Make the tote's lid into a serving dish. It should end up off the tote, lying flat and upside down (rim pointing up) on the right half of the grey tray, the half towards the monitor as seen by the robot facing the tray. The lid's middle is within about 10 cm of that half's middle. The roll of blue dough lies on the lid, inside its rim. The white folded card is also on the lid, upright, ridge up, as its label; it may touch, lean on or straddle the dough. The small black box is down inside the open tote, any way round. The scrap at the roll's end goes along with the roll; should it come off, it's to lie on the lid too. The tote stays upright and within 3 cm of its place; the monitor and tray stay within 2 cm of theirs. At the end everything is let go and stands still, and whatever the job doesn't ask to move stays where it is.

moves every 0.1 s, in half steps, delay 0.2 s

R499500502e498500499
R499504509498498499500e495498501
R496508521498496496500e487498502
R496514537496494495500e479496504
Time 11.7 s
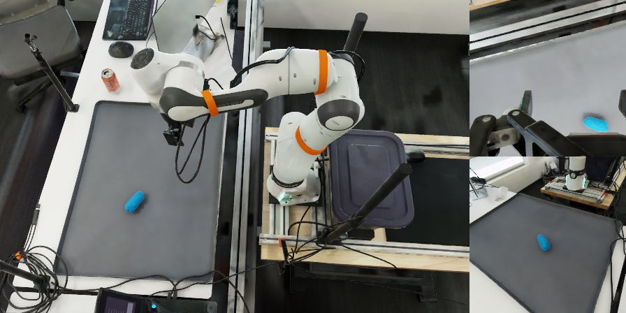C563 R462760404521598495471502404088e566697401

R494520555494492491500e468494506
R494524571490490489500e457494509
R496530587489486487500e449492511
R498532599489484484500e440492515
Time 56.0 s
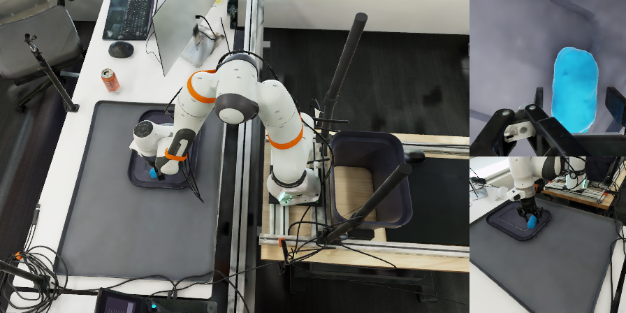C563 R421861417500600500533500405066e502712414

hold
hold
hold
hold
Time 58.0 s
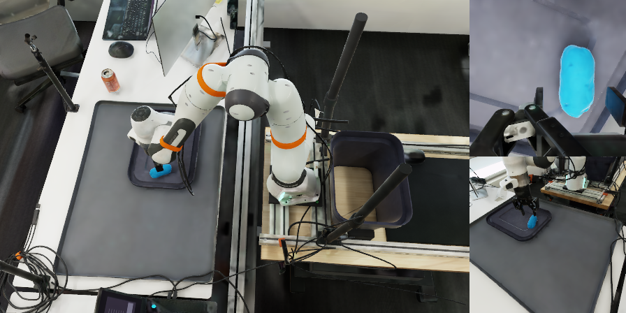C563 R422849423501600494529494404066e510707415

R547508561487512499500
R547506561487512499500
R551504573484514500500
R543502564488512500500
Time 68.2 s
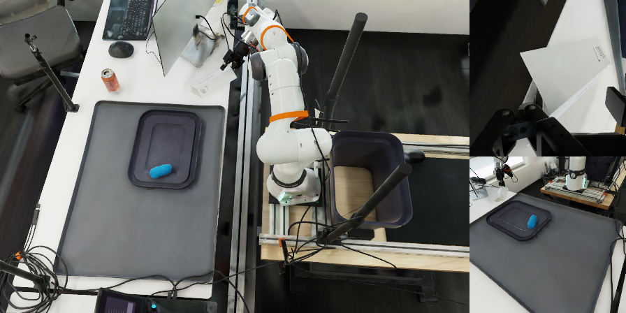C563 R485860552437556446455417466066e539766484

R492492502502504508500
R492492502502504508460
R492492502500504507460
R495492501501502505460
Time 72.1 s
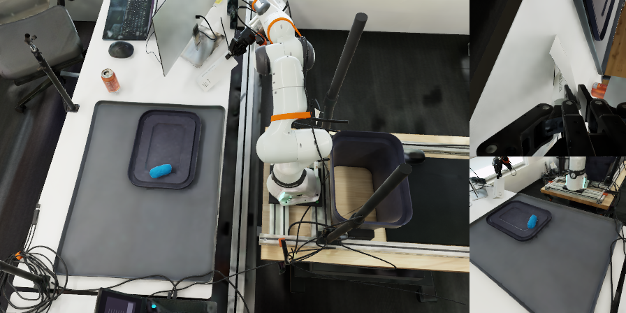C563 R490840558429551452459414470009e544756482

R445406398491504523493
R439432388493500519493
R448448408497500517493
R446458411500500516493
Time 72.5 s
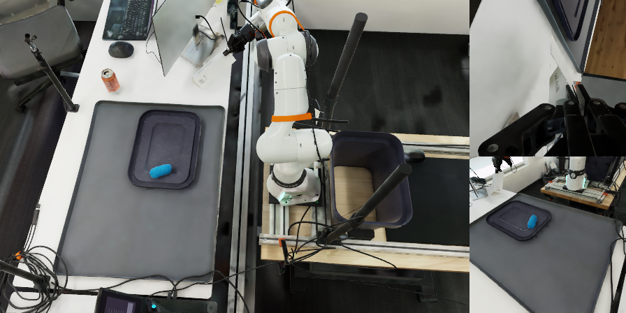C563 R486829550426544450464410475007e544745478

R446462411500502516493
R443464405500500516493
R452462421501502514493
R451462419501502514493
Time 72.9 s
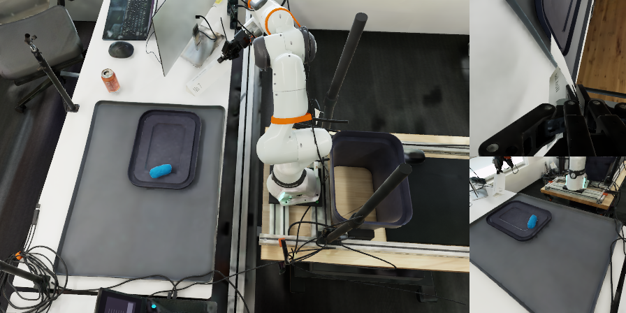C563 R480828538427541445466409477007e540738474

R449462415501502514493
R443464405501500514493
R452464421502502515493
R449466418501502514494
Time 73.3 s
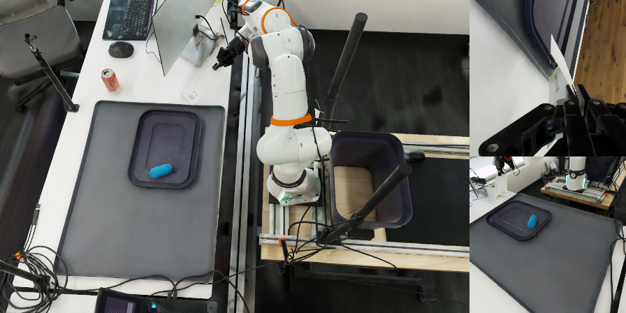C563 R475828528429539441468408477006e538733471

R448464412501502514494
R444466403501500514494
R453466420502502513494
R450466416502502513494
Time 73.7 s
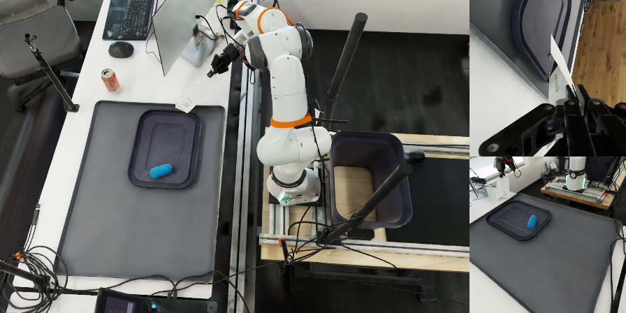C563 R469828518430537438471407478006e535729468

R448466412502502513494
R444468403502500513494
R454470418502502513494
R453472415502502513494
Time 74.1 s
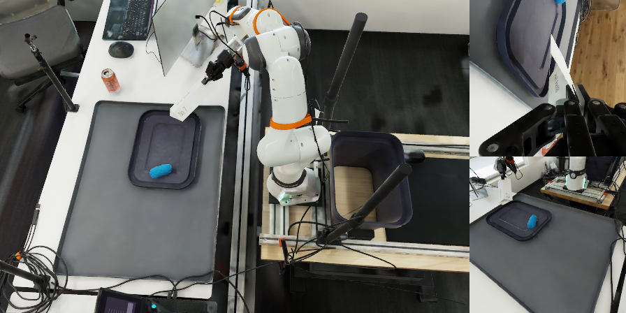C563 R464828508432535435473406478006e533726464

R451474412502504513494
R446478404500504512494
R456476419501504510494
R454484418501506510494
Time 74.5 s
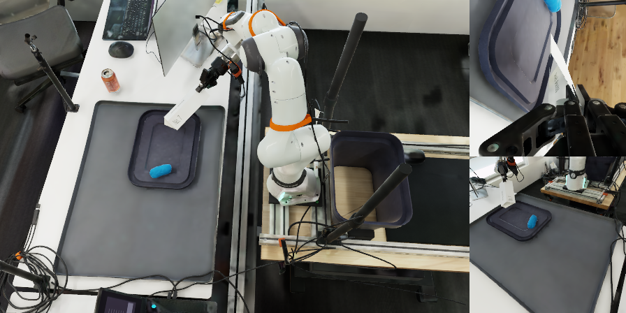C563 R458828497434533432475406479006e530723461

R452490417503508511494
R450494413503508511494
R446510411502512508494
R447518418502516508494
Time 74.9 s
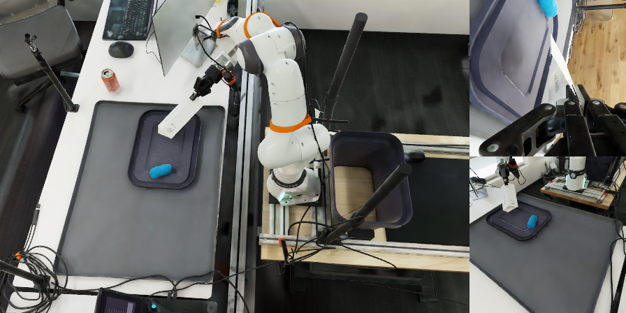C563 R452831488434532431476405480006e528721459

R453520427503518507494
R465510441505516508494
R473506453505516508494
R476502462505516508494
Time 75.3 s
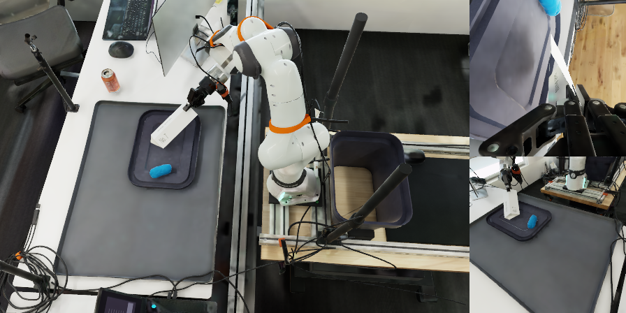C563 R444837478432531434475405481006e525721457

R479502466503516507494
R482500468503514507494
R483498471503512507494
R483498471504510505494
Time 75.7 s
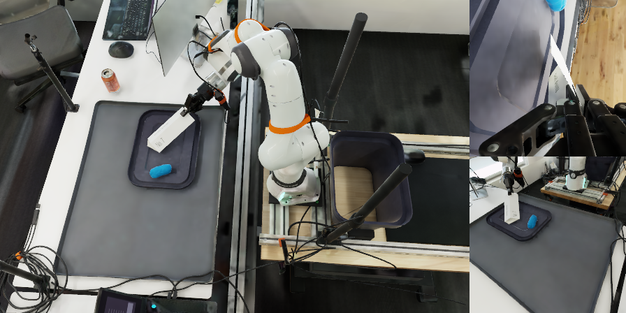C563 R442840475429532437474405481006e523721456

R482498472504510505494
R482498472503510507494
R483498473503510507494
R487496476503510507494
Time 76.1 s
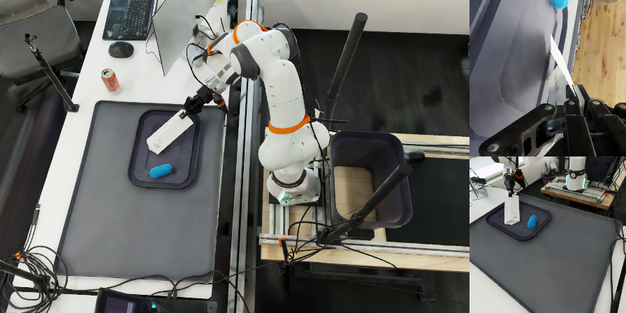C563 R440842473428532439474405481006e522721456

R490492478501508505494
R493488481501508505494
R493486481503508507494
R493484481503508507494
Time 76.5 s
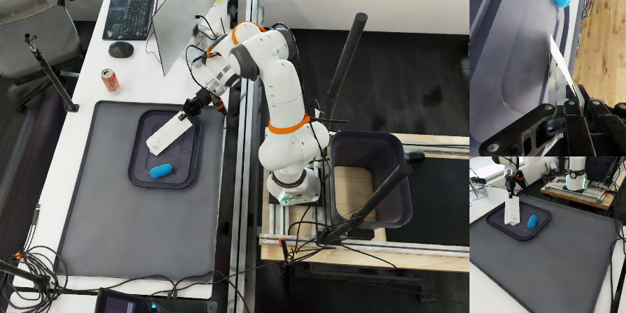C563 R439844472427532440474405482006e522721456

R493484481503506507494
R497486482502504504494
R500486488
R503486495
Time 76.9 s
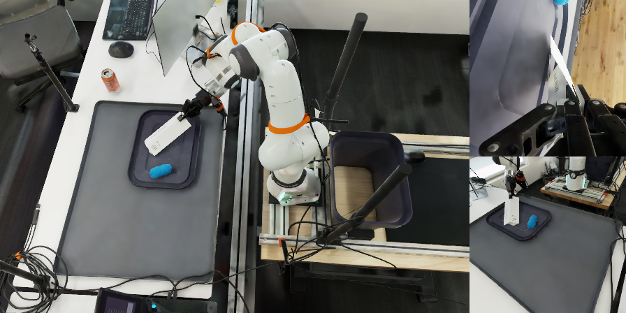C563 R438844471425531441475405482006e522721456

R504488500
R503492502
R502498504
hold
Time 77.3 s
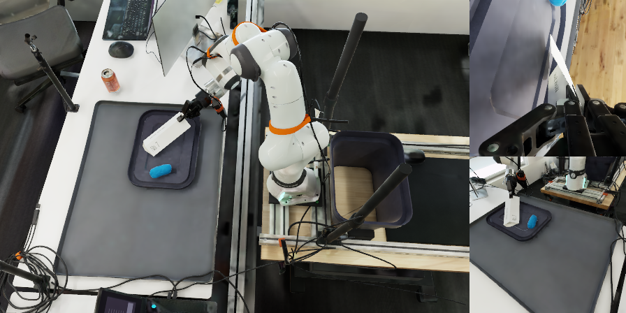C563 R438842470425531442475405481006e522719454

R499504502
R498504499
R498504499
R498504499
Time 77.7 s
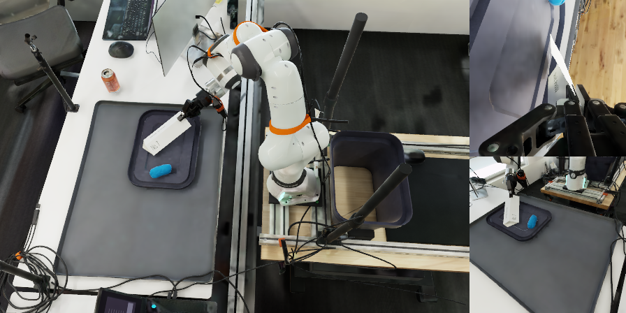C563 R438841470424531443475405481006e523719454

R499506502
R499506502
R499506502
R499504502
R498502503
R498502503
R498500503
R498500503
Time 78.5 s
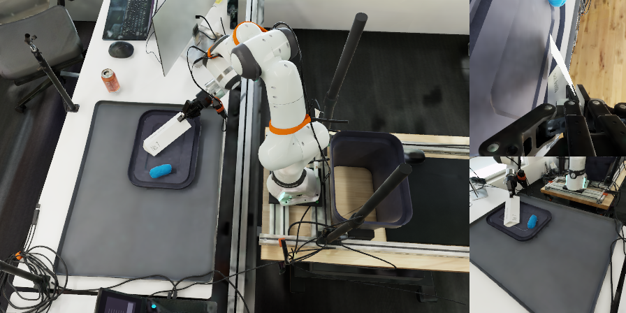C563 R438842470424531442475405481006e523719454

hold
hold
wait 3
R501516498504500493522
R501534498508500486522
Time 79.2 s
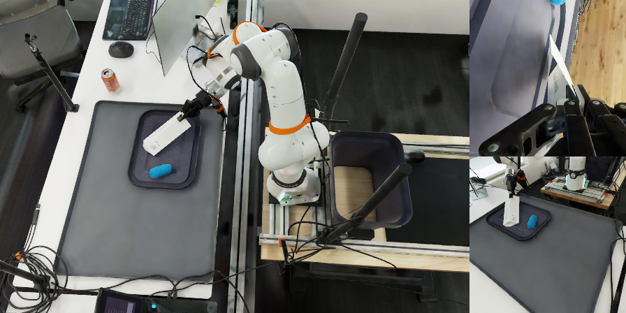C563 R438842470424531443475405481006e523719454

R503550499515500479525
R502560497518498474516
R502564492520498470507
R505564491521498469500
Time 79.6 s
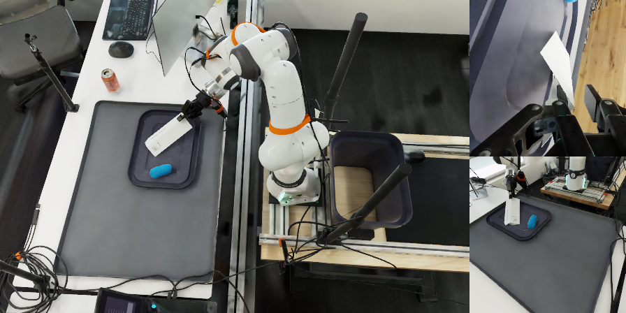C563 R438847472426538445470408477029e521720454

R517550499517500473500
R530536504512500477500
R544518515508500484500
R555506524504500486500
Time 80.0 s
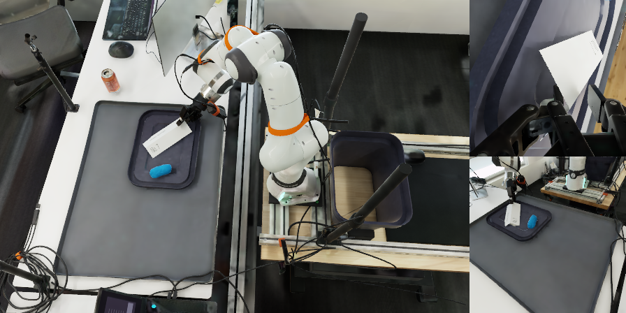C563 R438856472432552449459415467032e518720452

R557488525504500486514
R552472522506500487514
R539432512508500484512
R531398500511500478500
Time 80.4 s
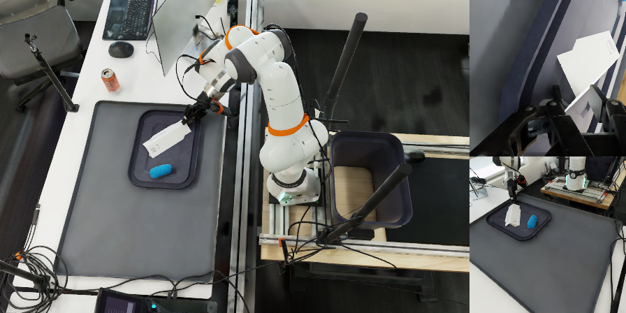C563 R444858476435558451455418464039e518719451

R510376464514502469500
R493366428518504459500
R477372392519504453500
R469382371521506450500
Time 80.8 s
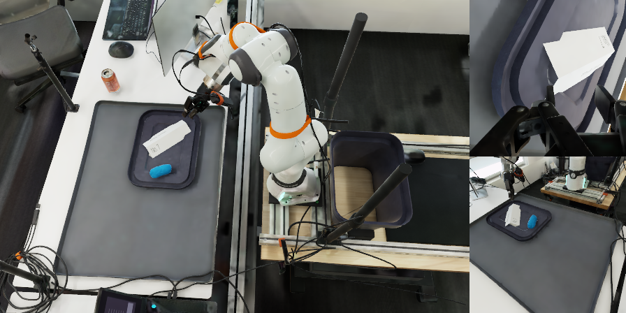C563 R445848479441566454447425461046e522712443

R467392365521508450500
R471402370523508451500
R476406378523510451500
R475410387522512452500
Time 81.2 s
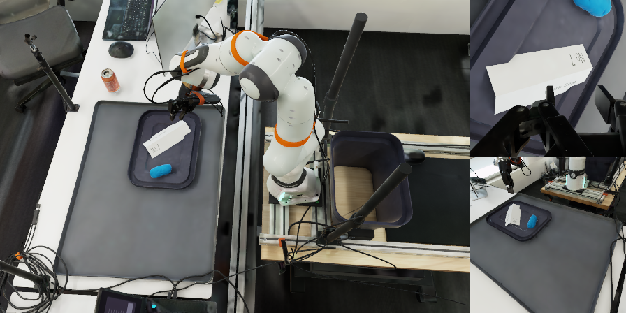C563 R436830462459582461431444454046e528701423

R474412393522512452500
R468412394520512451500
R463410395519510450500
R456410399519510450500
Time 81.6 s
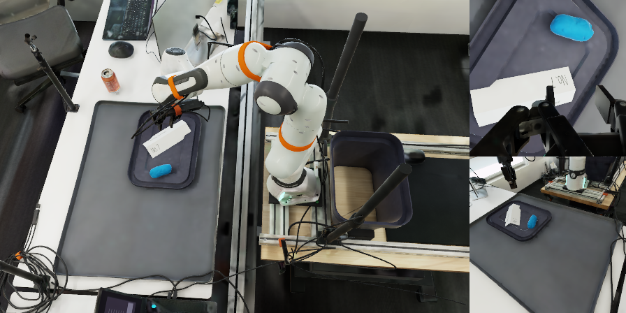C563 R429817444480594472419468451046e533697411

R453412401517510452500
R449416403517510452500
R449428415515510456500
R449438427514510457500
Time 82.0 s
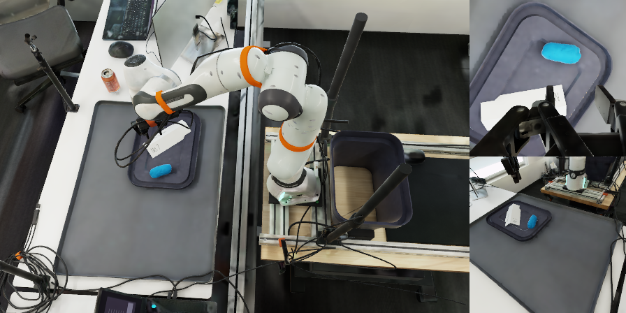C563 R423802426502598482413493452046e531698408

R461464457509508470500
R474484482505506480500
R487498502503504488500
R499500506502502489500
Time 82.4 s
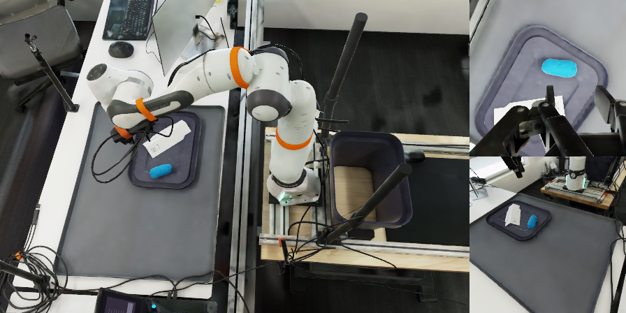C563 R417793414518598488412511454046e522701410

R504496505502502492500
R507492504503502495500
R506492501
R504496500
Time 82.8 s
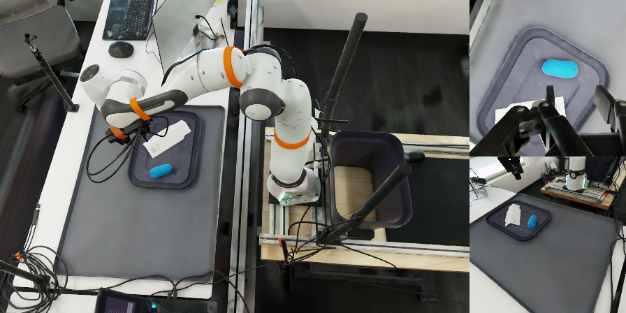C563 R415793414521597488412514455046e518702411

hold
hold
hold
hold
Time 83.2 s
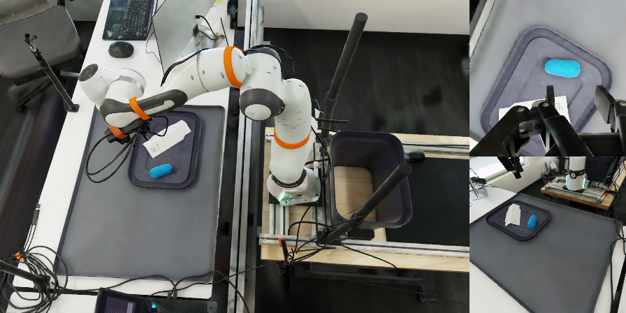C563 R416792414522597488412515456046e518702411

hold
hold
hold
hold
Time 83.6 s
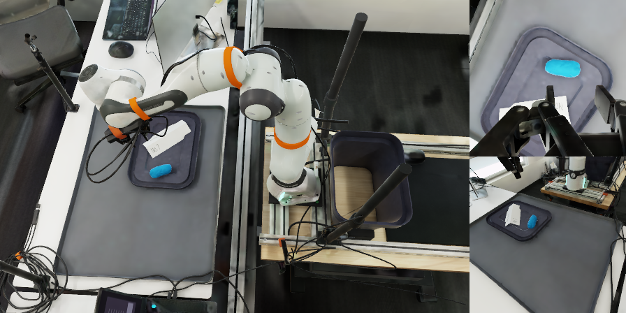C563 R416792414522597489412515456046e518702411

hold
R497478470502496501500e505498491
R488418389507484507500e517490468
R497326271514468516500e540482438
R501340295514472516500e540482442
R550270210519462526500e572474424
R551334304514474520500e556482450
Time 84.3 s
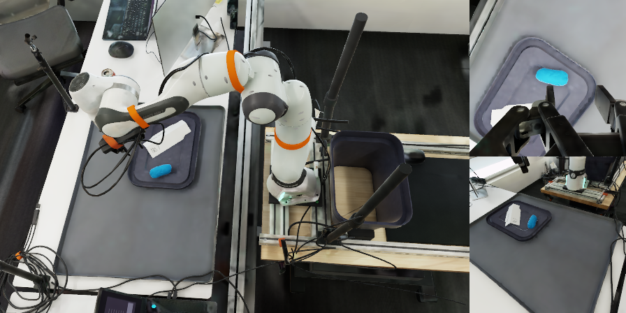C563 R414782397520598493416514448046e519701407

R623272226517462529500e582480438
R599336307513472522500e557488460
R702270227514460534500e591488447
R664328300509470527500e571492461
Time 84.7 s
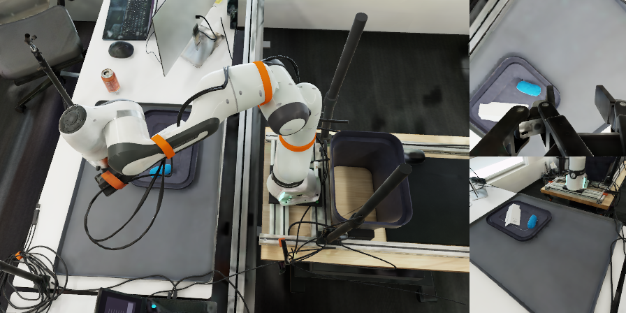C563 R424752358508600504425509435046e530698397

R616384371506480520500e549496474
R715340343506472529500e580496472
R659384393504478521500e554498481
R797330355501466533500e593502482
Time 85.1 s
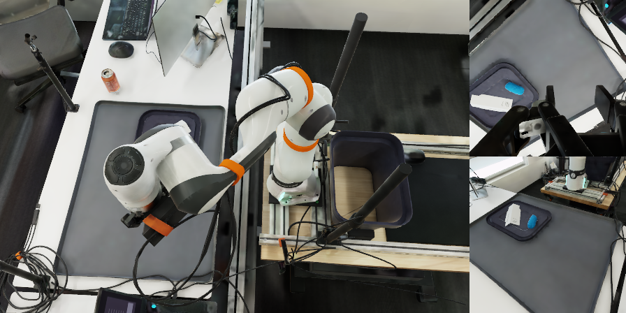C563 R451725326492599510435502424046e542697391

R730376403501474526500e572502490
R824356414497468536500e600506498
R726404455497478524500e567504501
R775402475493474526500e576508509
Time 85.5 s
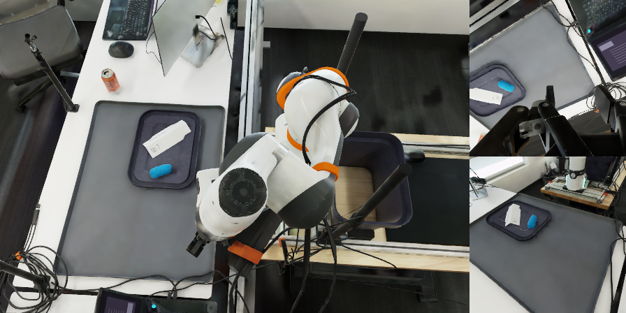C563 R490704307476597508448494415046e554697389

R770416503492474525500e573510514
R694442504492480516500e546508509
R641460511494484510500e533506508
R560484501498492503500e510502499
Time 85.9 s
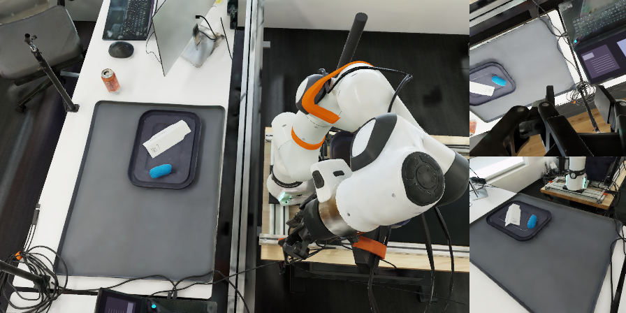C563 R532689304461592501461485409046e567698391

R514498492
R494506487500496496500
R492508486501496494500
R495506485
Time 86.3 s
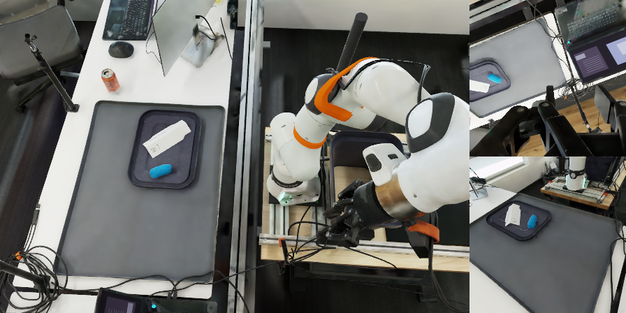C563 R546684306456590498465480408046e573699392

R501506487
R503504488
R503502490
R503500495
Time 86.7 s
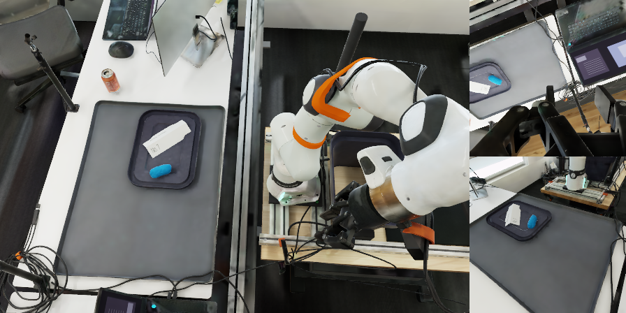C563 R545685306458591498466482408046e571699392

hold
hold
R514504497e509502501
R553514490500498504500e526506504
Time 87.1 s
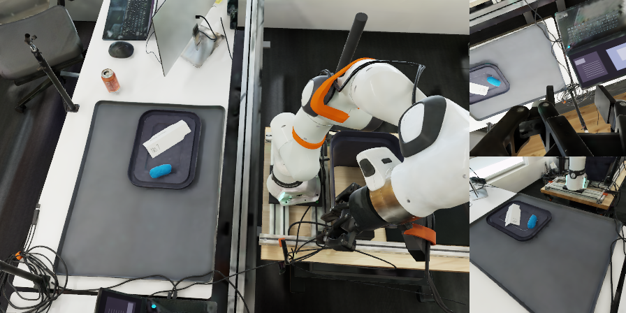C563 R545685305458591497467482407046e571698391

R615534481499494506500e550514507
R684564474498490511500e582524512
R748604473501488514500e612540517
R687590481502494515500e597536514
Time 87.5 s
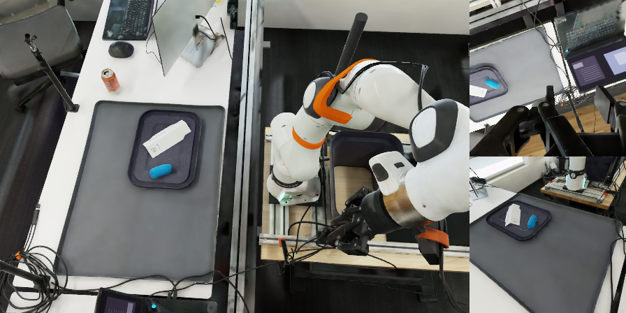C563 R554687303458591496469481407046e573699391

R707630483505496519500e612550512
R729682485509496520500e625566510
R671654485508498514500e595554506
R690706499511500521500e611572507
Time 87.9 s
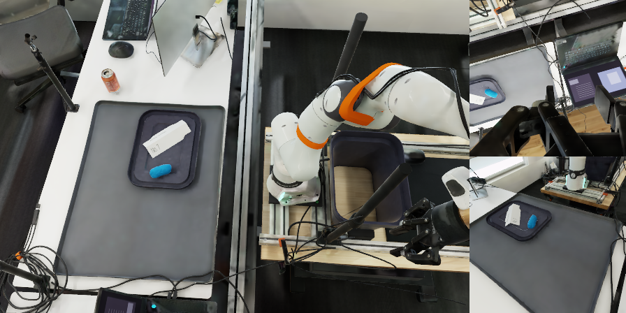C563 R590702301453588494478481404046e587704393

R701766517516502524500e621592506
R650716514513504517500e591574504
R645768535518506525500e601596503
R582686519511506516500e570570500
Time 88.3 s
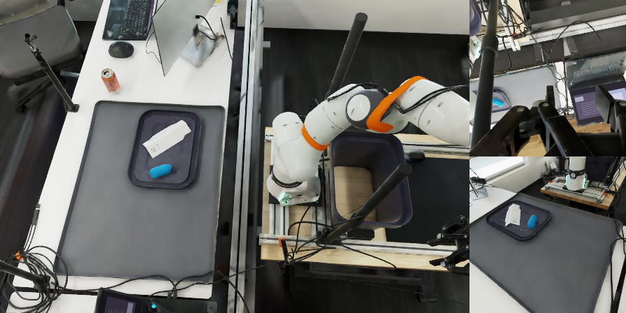C563 R624733304446584499482487402046e601714394

R590748545517512518500e575588499
R582804573524516522500e580608500
R557744560518514516500e560586497
R533774576519518526500e566604500
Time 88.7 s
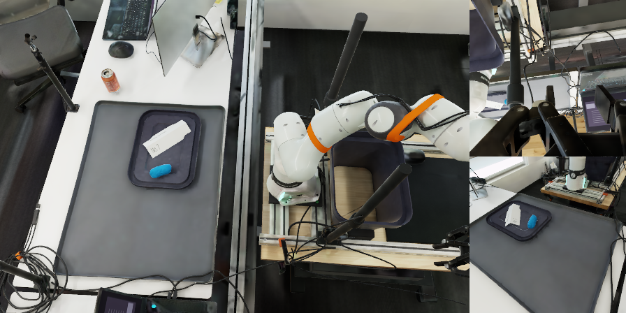C563 R643768311438578508481495402046e614726395

R510782595520522529500e559612499
R499712574516520519500e542582497
R480710579514520523500e538584500
R469692582514522520500e531578500
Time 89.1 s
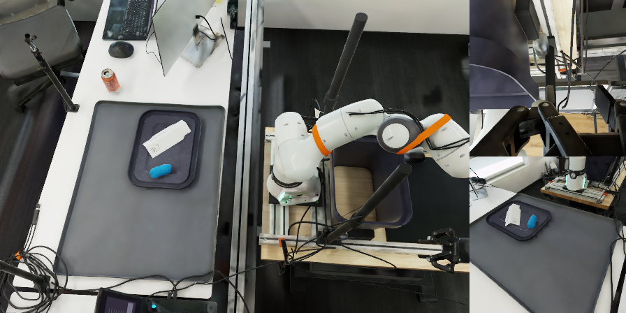C563 R651810326430568522475504403046e623740394

R466674582513524517500e524568498
R465632561508520514500e517554499
R471578529504514509500e510532499
R480536506500510504500
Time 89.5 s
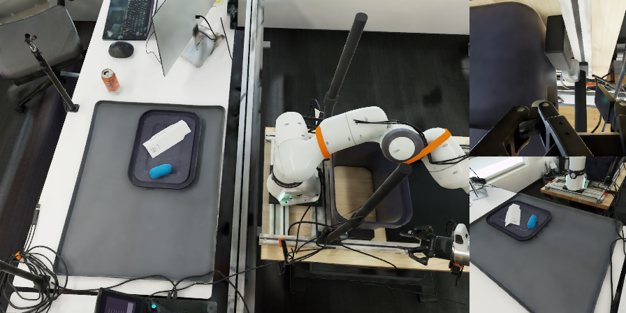C563 R649838340425557533466510406046e628752394

R488512497498508499500
R491506495497508498500
R491506495497508498500
R490508494497508498500
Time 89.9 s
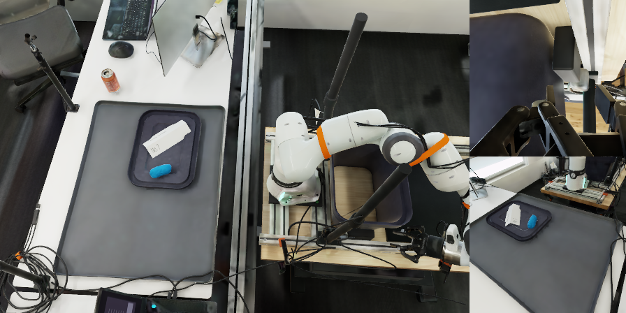C563 R647844343423554535465510407046e629756394

R490506494498508499500
R489506495
R491504499
R496502502
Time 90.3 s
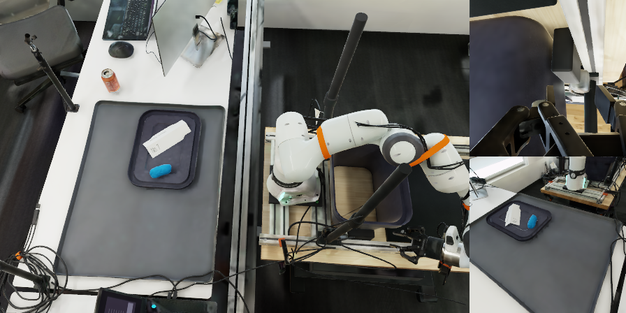C563 R647844342425555537462509408046e629756394

hold
hold
hold
hold
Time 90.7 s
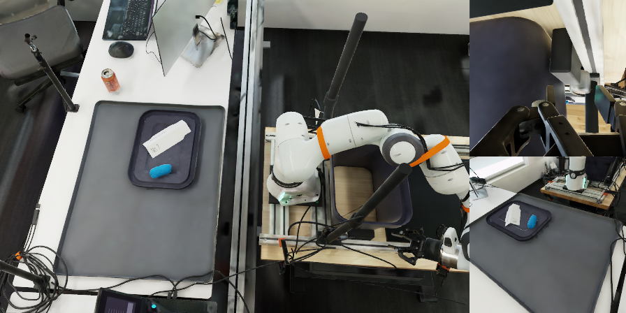C563 R646845342426555538460509409046e629755394

hold
hold
hold
hold
hold
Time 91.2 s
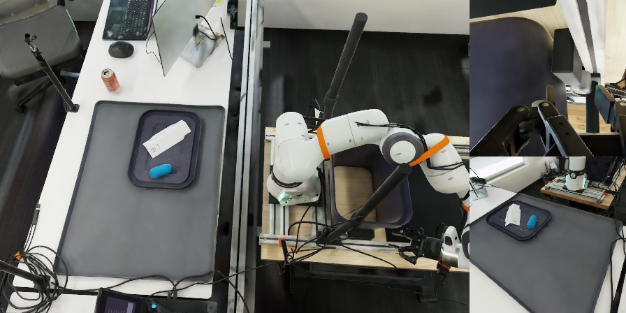C563 R646845342425555537461509408046e629755394

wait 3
R486512508
R472524516
R459534524
R452540532
R455536531
R459532529
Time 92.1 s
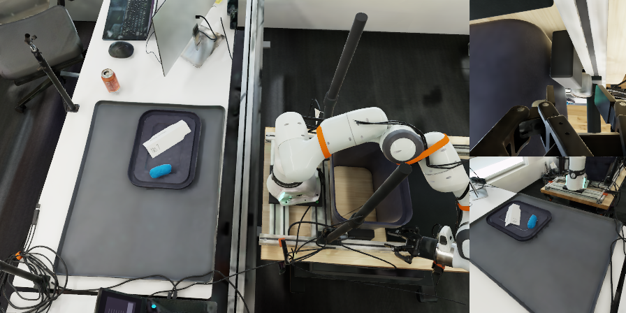C563 R643848344425555537460508408046e629755397

R466524521e500496535
R472518516505498496500e500498531
R475514510503498495500
R476514509
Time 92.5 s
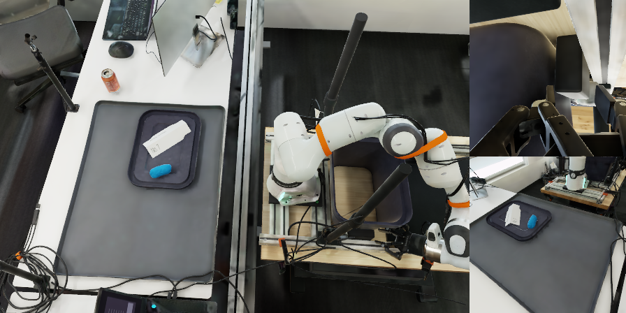C563 R637853348425554537460507408046e629754402

R477514512
R478514513
R482512515505498499500
R484510514505498499500
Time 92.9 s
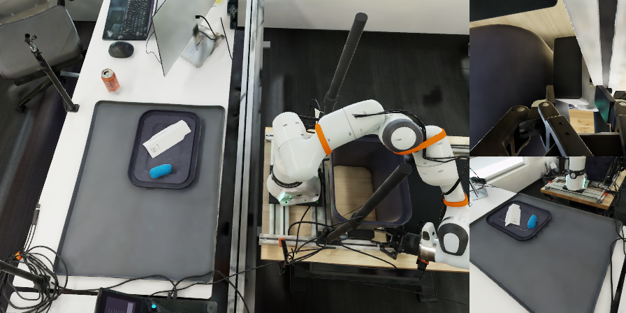C563 R634856348425556536461506408046e629754405

R484510514505498499500
R486510512505498499500
R488508512505498499500
R492506509507498497500
